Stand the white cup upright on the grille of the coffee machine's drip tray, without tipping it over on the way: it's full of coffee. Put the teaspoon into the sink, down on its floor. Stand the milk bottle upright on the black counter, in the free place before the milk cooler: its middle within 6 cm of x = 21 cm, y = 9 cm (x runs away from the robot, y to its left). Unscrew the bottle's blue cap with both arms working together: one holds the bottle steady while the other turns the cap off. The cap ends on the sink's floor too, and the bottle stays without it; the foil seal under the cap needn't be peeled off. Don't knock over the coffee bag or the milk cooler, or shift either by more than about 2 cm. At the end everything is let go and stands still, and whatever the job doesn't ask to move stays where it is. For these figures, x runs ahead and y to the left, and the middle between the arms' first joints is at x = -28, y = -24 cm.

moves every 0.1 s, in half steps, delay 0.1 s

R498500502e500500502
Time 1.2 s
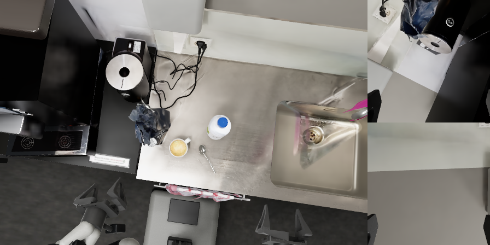C581 R574716224512536593401495514089e596756130 L451717243514562577411542482090e398749164

R499500504499498504500e503498504
R493498509500494510500e505498507
R486498514498492514500e508496511
R479496519497488519500e513492516
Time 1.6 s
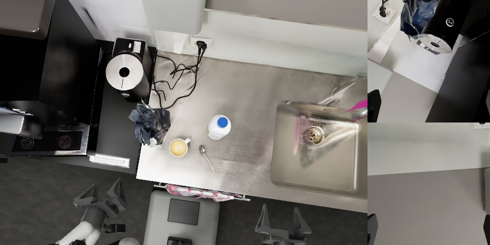C581 R573716225507537593401490511089e597756131 L451717243514562577411542482090e398749164

R473494522495486523500e516490522
R467492525494484527500e516488524
R464488528493482531500e518486528
R460488528491480534500e519484529
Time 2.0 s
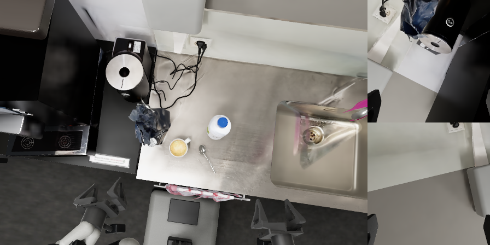C581 R566716230490541591404473502089e599754135 L451717243514562577411542482090e398749164

R460484528489480536500e519482531
R458482531486480539500e519478533
R458482531484482541500e520476535
R456482531480482542500e518476536
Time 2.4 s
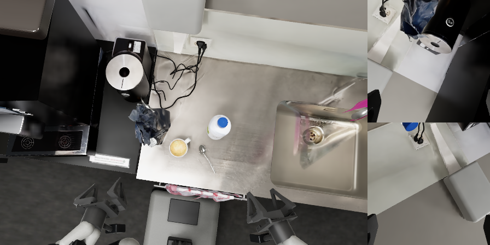C581 R557714236465543583416446492089e603751142 L451717243514562577411542482090e398749164

R458482531476482542500e518472536
R460482532474486542500e518470536
R463482534470488543500e515470534
R463488536466490544500e513466534
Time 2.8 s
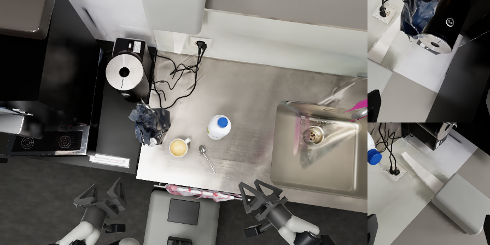C581 R548711243441543569439421497089e606746149 L451717243514562577411542482090e398749164

R467490537466492542500e513464532
R472496539461494538500e511464531
R476504540457498537500e509462529
R478508538457502535500e508460523
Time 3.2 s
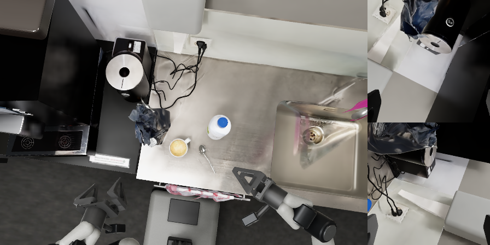C581 R541711251424539553466408519089e609740156 L451717243514562577411542482090e398749164

R480516538457504533500e505460521
R486526539452506530500e505462519
R489532534451508526500e503462518
R490536530453510523500e502460514
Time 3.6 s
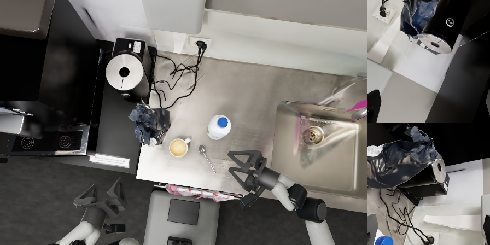C581 R537716258416536541489415551089e610732160 L451717243514562577411542482090e398749164

R494542525453510521500e500462510
R499550522452512518500e499464508
R501550518454514515500e499464506
R502552512455514513500e496466503
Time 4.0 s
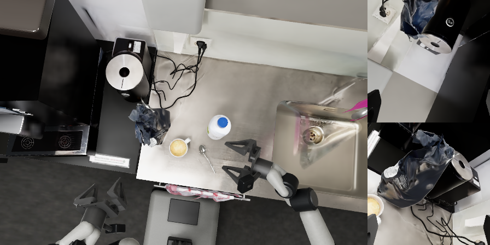C581 R535727263413536534506439579089e610726162 L451717243514562577411542482090e398749164

R505552505457514511500e496468501
R508550501461514508500e496470499
R510550496463514508500e495472497
R511548494464514506500e495476497
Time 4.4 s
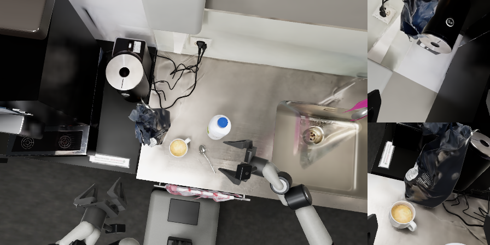C581 R535739263413538530518467593089e609720162 L451717243514562577411542482090e398749164

R511544492468512505500e495478495
R511536492474510504500e497482494
R511530492478510501500e497484494
R509524495484508500500e497486494
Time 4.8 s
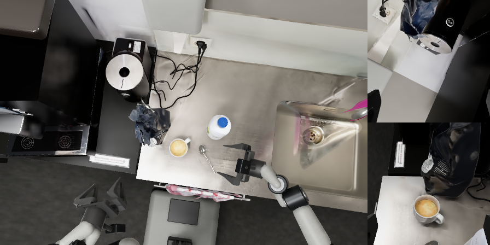C581 R536748260413541528526490596089e609716161 L451717243514562577411542482090e398749164

R507520495488506500500e497490496
R508512499494504499500e500496498
R506502501e500496498
R504502501
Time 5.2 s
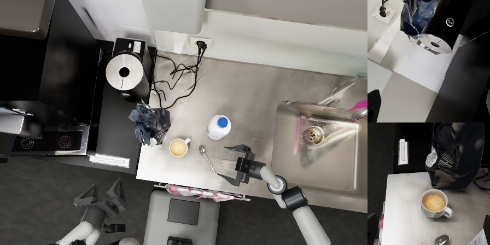C581 R537751259414542527529497596089e608715161 L451717243514562577411542482090e398749164

R504504501
R504504501
R504504501
R504502501
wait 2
L500500502e500500502
L505500505498502500500e499498506
L509498509498504498500e496494515
L515502516496508499500e495490521
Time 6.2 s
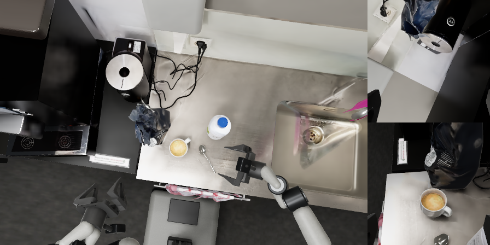C581 R537751259414543528529497596089e608714161 L452716244514562577411542483090e398748165

L521500521496510499500e494486527
L528500524494510499500e493480533
L532498525494512499500e494476537
L538498526494514499500e494472541
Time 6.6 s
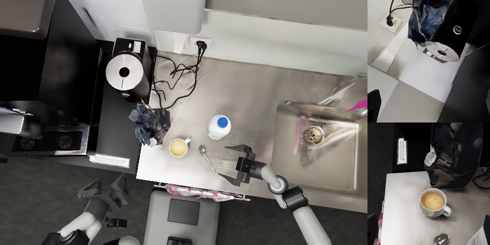C581 R537751259414543528529497596089e608714161 L455717248520566573411543486090e397745170

L541498528492514501500e495466543
L545498527492514501500e495460545
L546498525492514503500e497454543
L548500523490514504500e499450543
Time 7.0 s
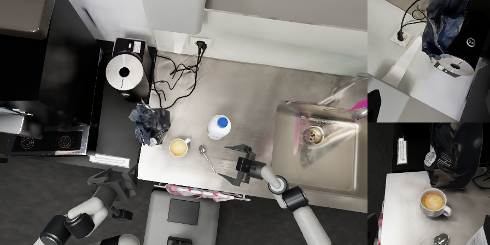C581 R537751259414543528529497596089e608714161 L463718254527571565410542492090e396739179

L546500521489514506500e500444540
L545502517489512506500e502440536
L543502514489510508500e503436532
L538506512487508510500e506434527
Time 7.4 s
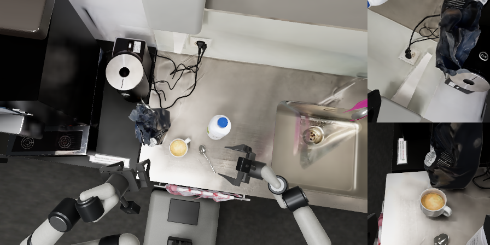C581 R537751259414543528529497596089e608714161 L472720258530578555408539496090e396728186

L533506507487506510500e507432521
L531502503489504510500e508432515
L524508500487502510500e509434509
L518512499485500508500e509438507
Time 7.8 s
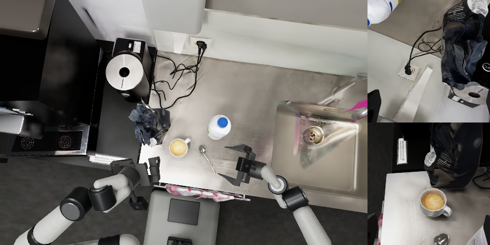C581 R537751259414543528529497596089e608714161 L478723259526585546405532496090e397716189

L510514498485498506500e508442501
L505510495487496506500e507442495
L504500489493496507500e510442486
L502492490495496505500e511444480
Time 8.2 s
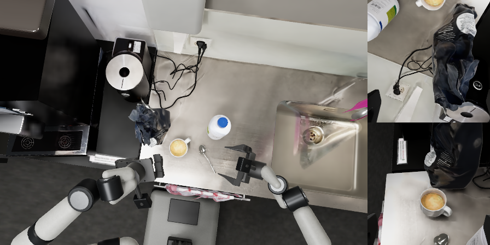C581 R537751259414543528529497596089e608714161 L479728258521592534404526490090e399704189

L496500490493494505500e512444476
L494498489495494505500e512448472
L492496489497494505500e512456472
L490502487494492503500e510466474
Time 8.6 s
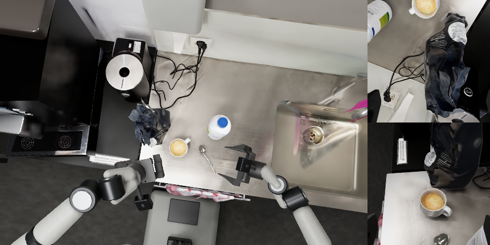C581 R537751259414543528529497596089e608714161 L478728256517594530404522485090e401696185

L492506487494492503500e507474477
L492500489498494502500e507478479
L493498491498496502500e505482481
L495500495498496502500e504488487
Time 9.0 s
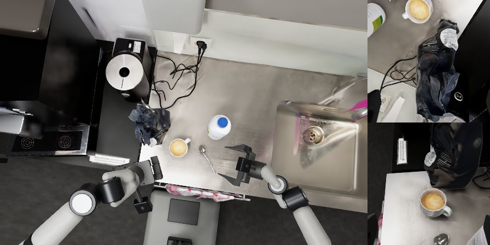C581 R537751259414543528529497596089e608714161 L475729254514595526404520479090e402691181

L499502496e503494493
L499506496e501498496
hold
hold
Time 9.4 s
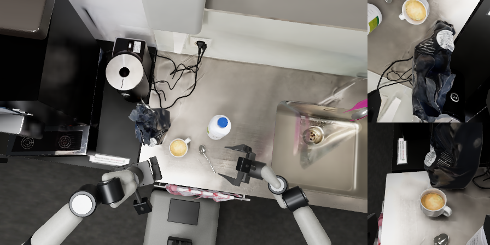C581 R537751259414543528529497596089e608714161 L475729253513596526404519478090e403689180

hold
hold
L507516503502500500500
L511532504504502501500
L515550506505504503500
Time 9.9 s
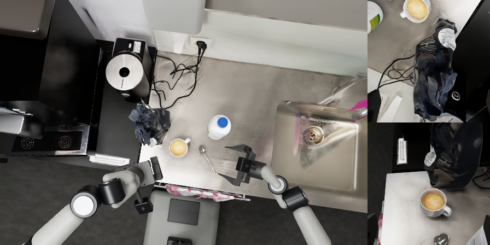C581 R537751259414543528529497596089e608714161 L476730253513595528404519478090e403690180

L520562509503504506500
L526568510503506504500e486564551
L526568508505508503500e499540533
L530556512511508506500
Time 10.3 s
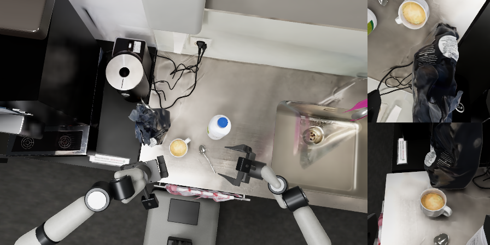C581 R537751259414543528529497596089e608714161 L478745255510596527403516480090e401699187

L537542515515508504500
L532548513513508504500
L530556512509508505500
L532556511507506503500
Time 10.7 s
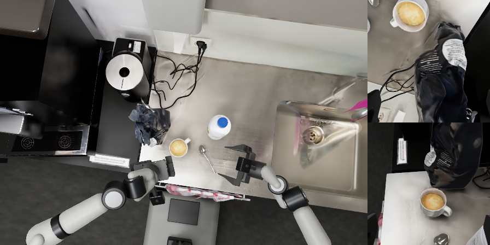C581 R537751259414543528529497596089e608714161 L483757258506594534402512485090e402704192

L530562510507506503500
L527568506505506505500
L528566508505506505500
L528568508505506505500e517540534
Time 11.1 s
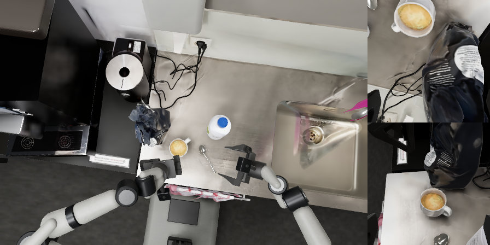C581 R537751259414543528529497596089e608714161 L488769260505591540401510490090e404713199

L524570508503504506500e521534531
L523558517507504505500
L528552522511504504500
L526570510505504505500
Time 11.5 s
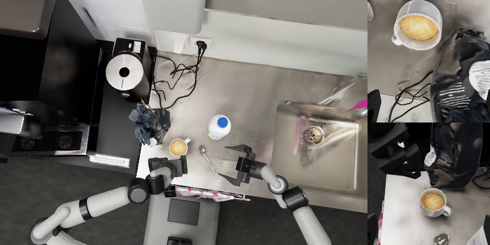C581 R537751259414543528529497596089e608714161 L493781263504590544400507494090e407721205

L521570505503504506500e524534525
L513540506e519506517
L512524510505504503500
L515518520509502503500
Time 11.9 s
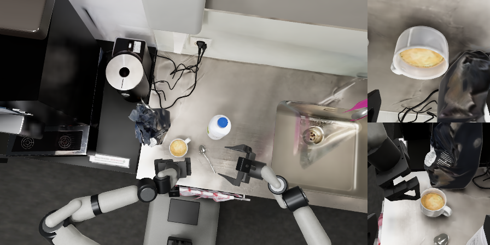C581 R537751259414543528529497596089e608714161 L496794262501589545400503497090e411728209

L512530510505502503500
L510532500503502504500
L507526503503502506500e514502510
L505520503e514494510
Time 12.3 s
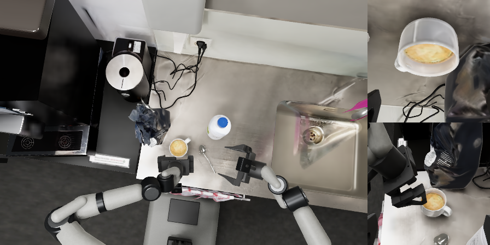C581 R537751259414543528529497596089e608714161 L499798264500587549400501499090e413731211

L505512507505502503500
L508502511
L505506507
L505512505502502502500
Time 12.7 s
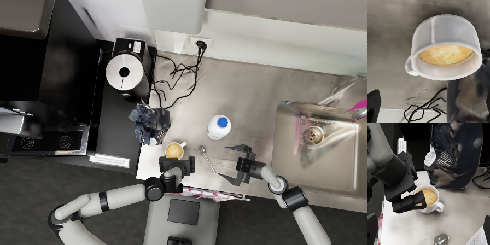C581 R537751259414543528529497596089e608714161 L499800265499587550400499500090e415731213

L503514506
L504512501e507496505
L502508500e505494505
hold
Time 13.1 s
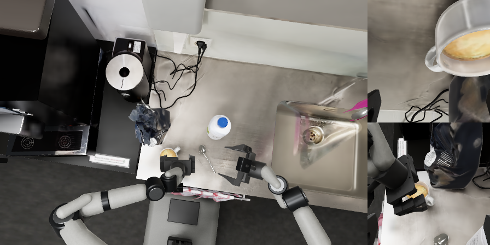C581 R537751259414543528529497596089e608714161 L500803265499586550400499501090e415732213

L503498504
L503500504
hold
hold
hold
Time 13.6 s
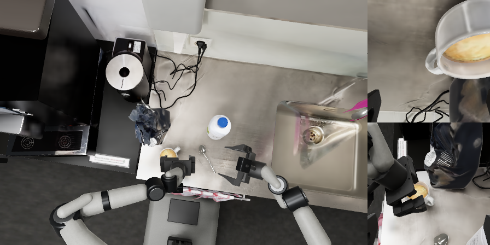C581 R537751259414543528529497596089e608714161 L500803265499586550400498501090e416731213

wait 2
L487500492500504500500
L475498482498506500500
L462496478498508502500
L466500475496512503500
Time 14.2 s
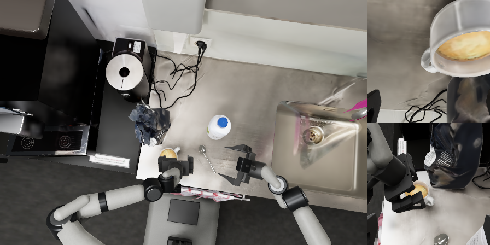C581 R537751259414543528529497596089e608714161 L498802264501586550400500503090e414729212

L470500478496510503500
L475498484498508502500e489464483
L481500483498508502500e494464487
L482496491498506502500
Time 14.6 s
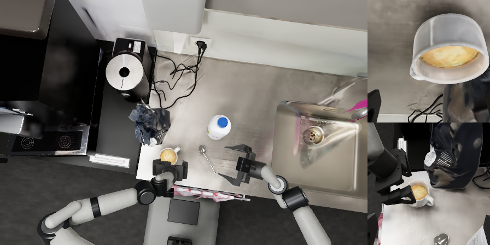C581 R537751259414543528529497596089e608714161 L493802259504587548400499509090e410724208

L481498493498504502500
L487500492
L487500492498504502500
L490498487498508500500
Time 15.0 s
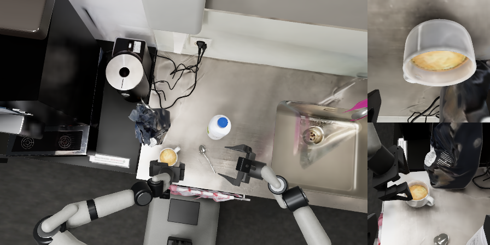C581 R537751259414543528529497596089e608714161 L490802259504588548401499511090e409720206

L488498488498508500500e498472490
L491498493e503478495
L494498503
hold
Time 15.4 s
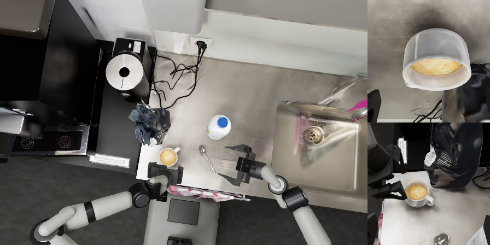C581 R537751259414543528529497596089e608714161 L489802256506589546401499515090e409717204

hold
hold
L499512504
L500524512
L502536516
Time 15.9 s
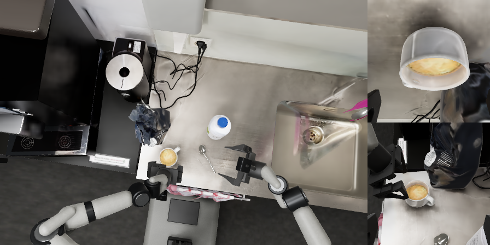C581 R537751259414543528529497596089e608714161 L488803257506589546401499515090e409718205

L506538515
L506536515
L506532515
L506530515
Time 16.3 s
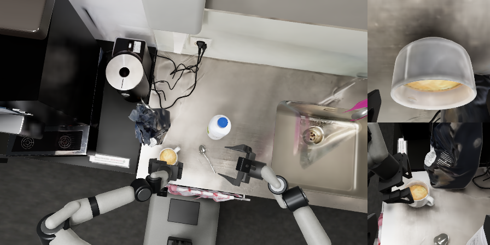C581 R537751259414543528529497596089e608714161 L489811261505589546401498515090e411722208

L506528515
L506524511
L505520509
L505510505500500500471
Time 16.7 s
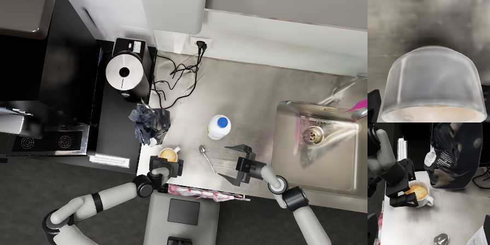C581 R537751259414543528529497596089e608714161 L489816263505589546401498515090e413726210

L504504501500500500471
L502500500500500500483
L502500500500500500483
L502500500500500500483
L501488494
L498474488
L497460478
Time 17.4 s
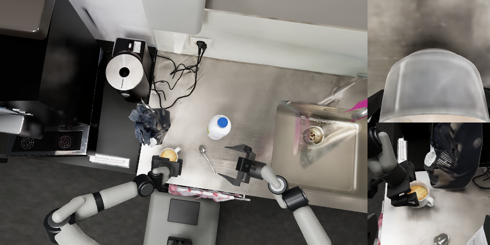C581 R537751259414543528529497596089e608714161 L490816263506589545401499515079e413726210

L493448481
L491452483
L494460485
L495476491
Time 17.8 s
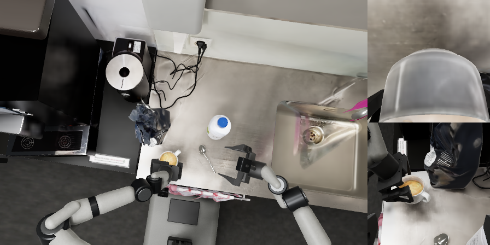C581 R537751259414543528529497596089e608714161 L490808260507589545401500515079e411722207

L495490497
L495496497
L495498497
L495498497
L497496496
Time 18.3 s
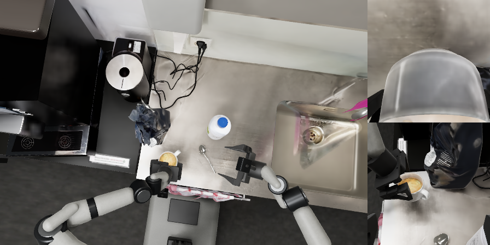C581 R537751259414543528529497596089e608714161 L489806259506589546401500515079e410720206

L498496498
hold
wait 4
L479484497
L459466496500498500490
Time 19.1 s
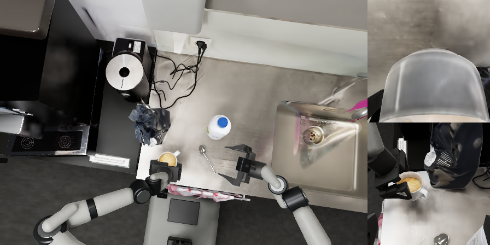C581 R537751259414543528529497596089e608714161 L488805259506589546401499515079e410718205

L443454499
L441450501502496500490
L443448499
L468466503
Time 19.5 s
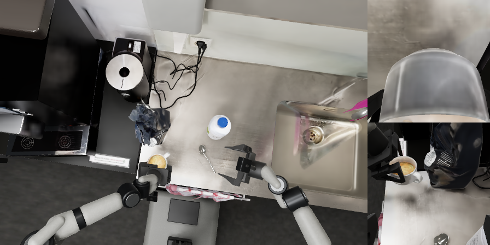C581 R537751259414543528529497596089e608714161 L478798257504589545401498513079e406710196

L464468506504496497490
L456464501e499456452
L442456503502496500490e499450443
L436456516504494501490
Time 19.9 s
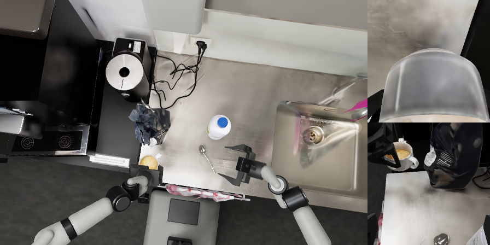C581 R537751259414543528529497596089e608714161 L470791256504589545401499512079e404702187

L432464519502494500490
L450476514
Re496488501 L448482518502494498490
Re496488501 L442482517502494498490
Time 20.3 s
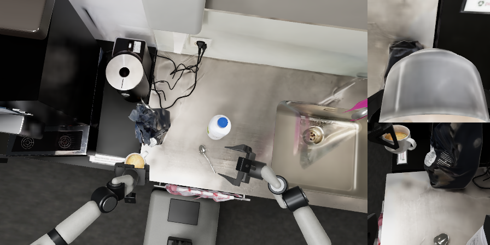C581 R537752259414543528530498596089e608714161 L459785257502589545400498509079e404697179

R496492503 L426478522502492500490
R494490503 L421476524502492500490
R495506497 L429478523502494500490
R497506496 L427478523502494500490
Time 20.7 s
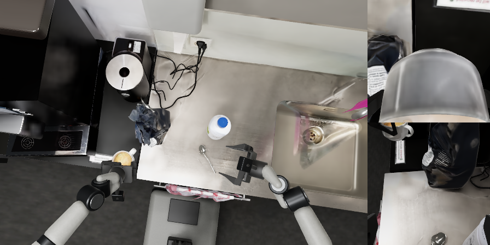C581 R538751260414543528530497595089e608713161 L446782259501589545400499505079e403695174

L427478523504494499490
L425478524504494499490
R500518502495506495460 L426480522502494500490
R498534502490512489460 L427482523502494500490
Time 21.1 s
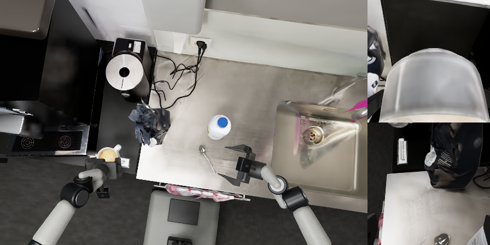C581 R537752260414543528530497595082e608713161 L433779263500589545400499501079e403693171

R494554501483520482461 L425490524502494502490
R488560498482520478482 L425498524500494500490
R488564500480522477500e495512523 L427500525500494500490
R488566502480522477500e493518531 L430500529502494500490
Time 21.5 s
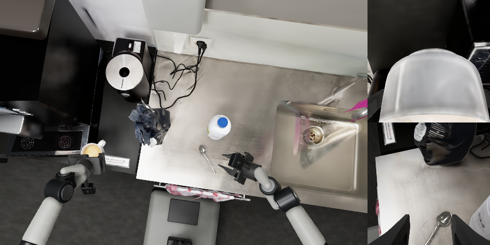C581 R537764260425558533543504590035e608716163 L418777267497589545400499497079e403693171

R489558506484522474500 L436504528502496500490
R494556511484524474500 L435506526500496500490
R490568502480524477500 L431504527500494500490
R488568502480524477500 L434502528
